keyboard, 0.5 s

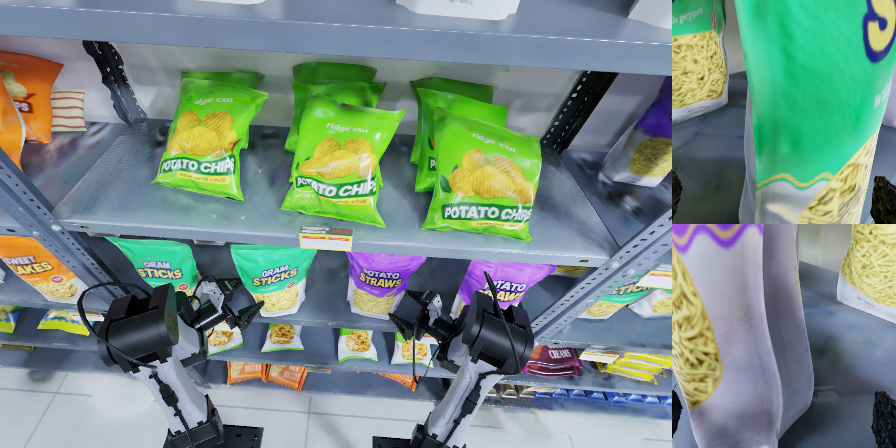R 213 818 417, -75 13 65, 65 1 76, 94. L -203 773 424, 77 8 64, 64 -3 -77, 93. Camera 865, 2 75 66, 100 -3 0

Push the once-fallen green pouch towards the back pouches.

R> d3 r7 s8 e2 l1 L> a3 r3 s6 k1 q1 j1
